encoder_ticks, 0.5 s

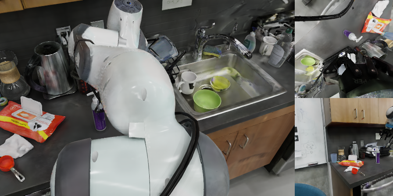R joints -1 -26 -13 -137 7 132 15, 492 -102 294, 37 11 -92, 49 82 29, 45. Camera -219 35 881, 67 -26 -70, -35 -94 2
2037,1752,1895,491,2125,3546,2221,45

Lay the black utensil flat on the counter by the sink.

2062,1774,1761,510,2201,3577,1977,45
